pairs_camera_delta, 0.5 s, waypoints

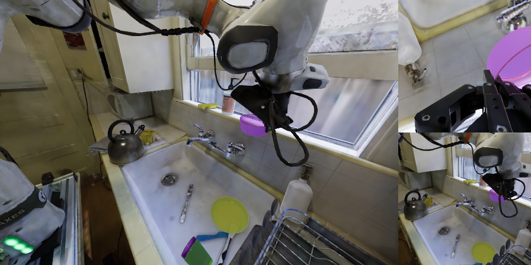R 238 -14 440, 25 64 73, -38 -63 68, 4. Camera 499, 1 -89 -46

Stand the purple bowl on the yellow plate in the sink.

position x=-39 y=+139 z=-42 rotation rx=-4.5 ry=+8.6 rz=+0.6 grip=-4
